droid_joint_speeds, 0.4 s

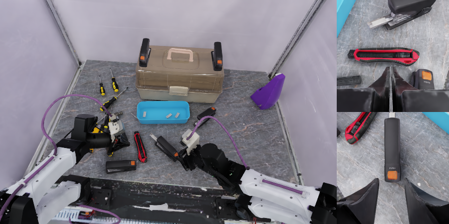R joints 55 57 17 14 3 2, 177 -57 100, 55 71 -44, 79 -61 -1, 38. L joints -6 53 21 -15 51 37, 203 163 102, 35 -82 -45, -91 -41 5, 0. Camera -127 -19 854, 55 3 -83, 7 -100 1

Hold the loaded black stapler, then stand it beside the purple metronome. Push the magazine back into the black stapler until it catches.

[-0.03, 0.48, 0.09, 0.39, -0.02, -0.01, 0.47, -0.25, 0.99, 0.76, -0.23, -0.25, -0.29, 1.00]
